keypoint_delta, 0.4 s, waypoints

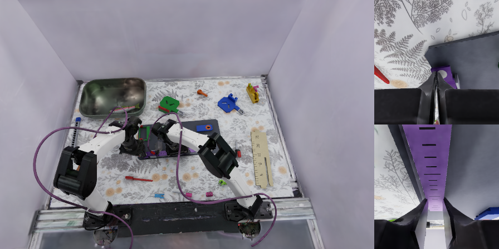R 6 947 374, 20 98 4, -11 -2 99, 24. L -210 933 341, 1 100 -3, 20 3 98, 0. Camera 966, 1 88 48, 100 -1 0

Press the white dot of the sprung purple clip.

R500501497499499521504500474 L500495500501501502501501502
